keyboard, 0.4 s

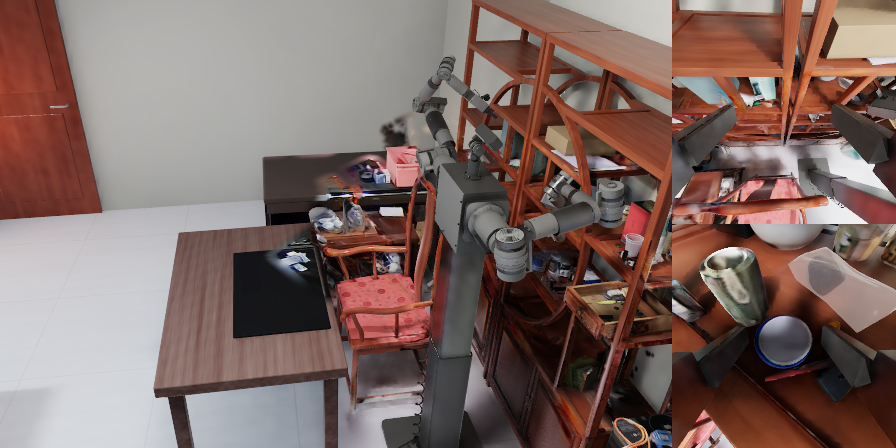R 997 1202 2177, 56 62 55, 70 1 -71, 60. L 702 877 2529, 78 62 8, 13 -3 -99, 80. Camera 1428, 0 50 87, 100 0 0

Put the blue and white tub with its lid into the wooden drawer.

R> f1 x9
